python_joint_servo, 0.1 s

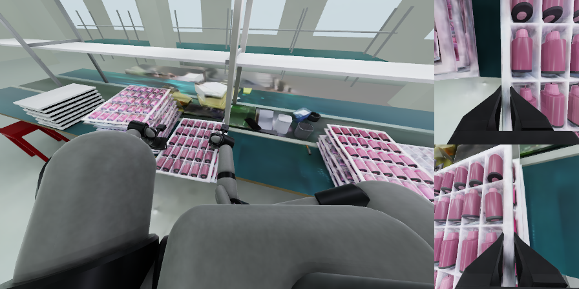R joints 25 -44 -19 -97 -19 52 19, 588 55 146, 66 8 -74, -19 -94 -27, 16. L joints -19 47 -10 -88 35 61 -20, 563 376 138, 40 -13 -90, -20 -98 5, 13. Torso joints 696. Base. Camera 64 59 681, 70 0 -72, 1 -100 0
right.servo_j([0.443, -0.774, -0.329, -1.690, -0.327, 0.902, 0.340])
right.gripper.move(0.016)
left.servo_j([-0.325, 0.815, -0.168, -1.536, 0.603, 1.065, -0.356])
left.gripper.move(0.013)
torso.move(0.696)
base.move(0.000, 0.000, 0.000)

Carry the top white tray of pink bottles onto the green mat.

right.servo_j([0.443, -0.774, -0.329, -1.689, -0.326, 0.901, 0.338])
right.gripper.move(0.000)
left.servo_j([-0.316, 0.815, -0.163, -1.548, 0.611, 1.062, -0.341])
left.gripper.move(0.000)
